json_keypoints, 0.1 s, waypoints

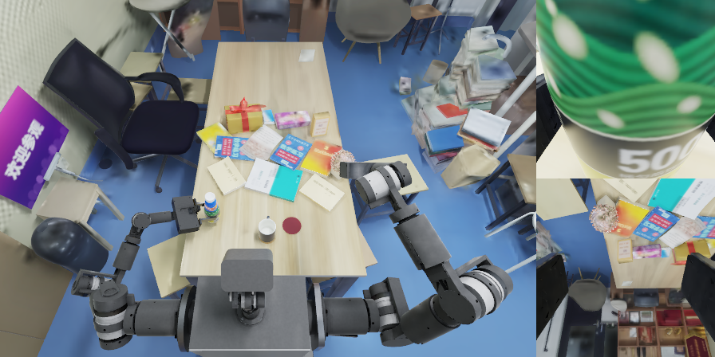R 402 -332 543, 63 -1 -78, 3 100 0, 67. L 492 210 109, 34 -86 -37, -94 -33 -10, 67. Camera -157 -41 1295, 57 -1 -82, -1 -100 0
{"right": {"points": [326.7, -330.2, 636.6, 401.2, -375.3, 543.2, 403.4, -288.3, 543.5]}, "left": {"points": [451.5, 313.3, 153.6, 451.3, 195.3, 104.9, 533.1, 223.8, 113.2]}}

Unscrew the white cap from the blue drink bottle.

{"right": {"points": [373.6, -286.8, 611.4, 440.3, -325.1, 509.6, 445.0, -239.1, 517.1]}, "left": {"points": [453.8, 258.0, 167.9, 480.4, 151.1, 115.0, 523.2, 167.9, 123.1]}}
